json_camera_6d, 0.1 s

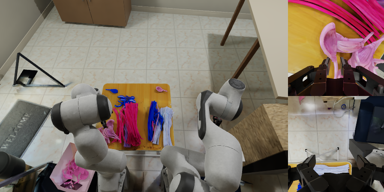R 391 125 1026, -1 54 84, -4 84 -54, 85. L -289 214 1290, 7 75 65, 45 56 -69, 22. Camera 1247, -1 -53 -85
{"right": {"position": [0.391, 0.125, 1.026], "rotation": [0.999, 0.037, -0.015, -0.039, 0.839, -0.542], "gripper": 0.085}, "left": {"position": [-0.289, 0.214, 1.290], "rotation": [0.891, -0.341, 0.300, 0.449, 0.563, -0.694], "gripper": 0.022}}

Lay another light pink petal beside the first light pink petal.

{"right": {"position": [0.391, 0.125, 1.026], "rotation": [0.999, 0.036, -0.016, -0.039, 0.839, -0.542], "gripper": 0.085}, "left": {"position": [-0.290, 0.213, 1.290], "rotation": [0.891, -0.342, 0.300, 0.449, 0.563, -0.694], "gripper": 0.022}}
